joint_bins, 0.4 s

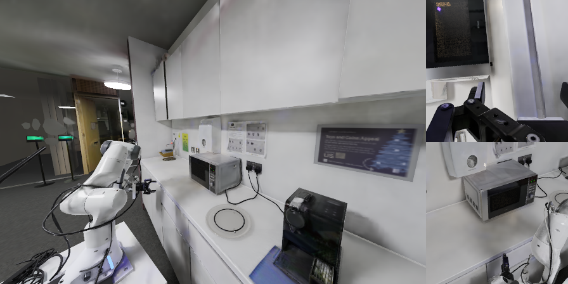R joints 42 42 26 -114 -87 78 68, 439 342 -3, 79 -60 -12, -7 11 -99, 87. Camera -68 -763 562, 76 63 -14, 64 -77 -1

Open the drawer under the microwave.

144 161 114 148 114 117 139 255
